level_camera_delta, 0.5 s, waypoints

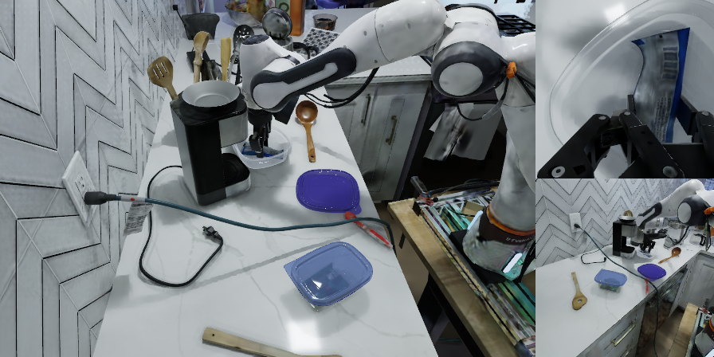R -18 669 905, 5 100 2, -30 3 -95, 45. Camera 688, 0 66 76, 100 0 0

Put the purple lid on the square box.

R497502497497501504513
